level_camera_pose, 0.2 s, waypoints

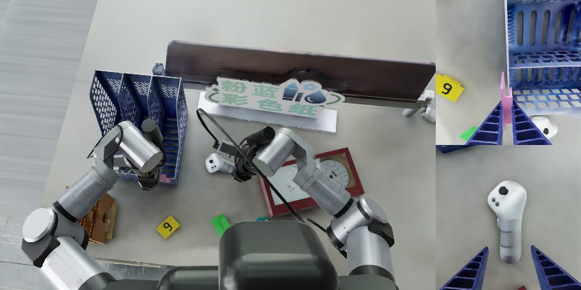R 50 1188 343, -40 90 14, 35 1 94, 55. L -186 1135 294, 0 100 0, 12 0 99, 12. Camera 1255, 0 94 33, 100 0 0
R512797336460590514535501594055 L453784324500600500512500599012

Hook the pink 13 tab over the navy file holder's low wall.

R512797336460590514535501594056 L454786325501600500512500599005
